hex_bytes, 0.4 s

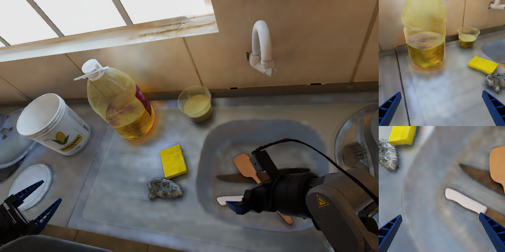R -58 675 201, -67 69 28, 72 51 46, 101. L -586 523 214, 56 25 79, 82 -1 -58, 101. Camera 829, -25 80 55, 95 30 0

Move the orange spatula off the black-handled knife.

7518B29A863C51A743000800800800800800800000
